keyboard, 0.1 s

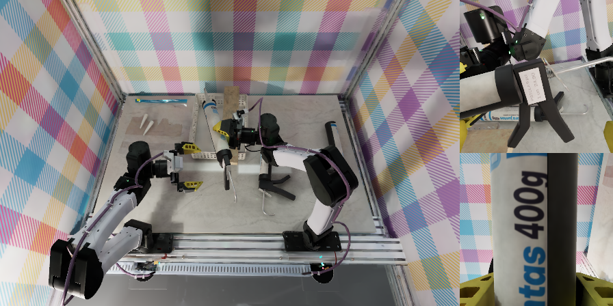R -52 727 515, -99 0 11, 0 100 2, 49. L -106 720 378, 99 10 12, 10 23 -97, 100. Camera 980, -1 86 51, 100 1 0

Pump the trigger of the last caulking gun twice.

R> d1 x43 L> d2 f2 s2 i2 x1
